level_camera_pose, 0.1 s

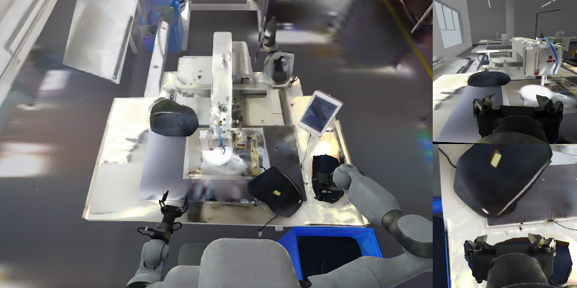R 474 1247 420, -7 98 16, 4 -16 99, 89. L -190 1139 371, 18 27 95, 98 0 -18, 89. Camera 1350, -1 88 48, 100 1 0
R618812355493598516504484599089 L453785343518527595598500482089

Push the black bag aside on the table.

R619812355494598516504484599089
